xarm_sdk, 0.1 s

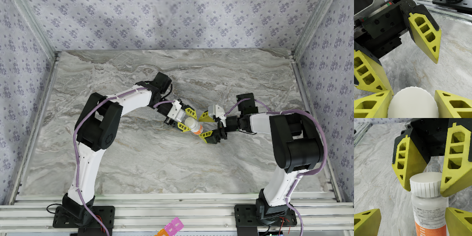R 297 -102 89, 4 94 -33, 100 -6 -4, 62. L 314 -63 95, -39 -85 -35, -81 50 -31, 39. Camera -164 -15 963, 50 0 -87, -1 -100 -1
right.set_servo_cartesian([296.8, -102.4, 88.6, -172.9, -70.8, 79.8])
right.set_gripper_position(566)
left.set_servo_cartesian([313.7, -63.3, 94.8, -138.4, -61.8, -160.1])
left.set_gripper_position(354)

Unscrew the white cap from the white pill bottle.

right.set_servo_cartesian([300.5, -102.2, 83.9, -178.1, -69.6, 84.3])
right.set_gripper_position(565)
left.set_servo_cartesian([300.1, -73.2, 128.6, -112.7, -66.6, -188.5])
left.set_gripper_position(0)
